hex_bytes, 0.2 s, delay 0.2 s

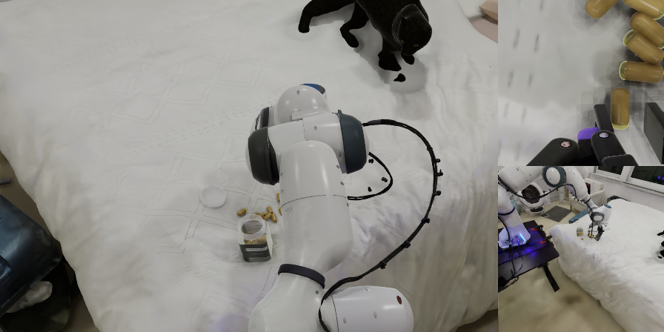R 143 1425 1439, 1 100 0, -70 0 71, 27. Camera 1454, 0 68 74, 100 0 0

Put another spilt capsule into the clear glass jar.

80F7F6843800800800B1A
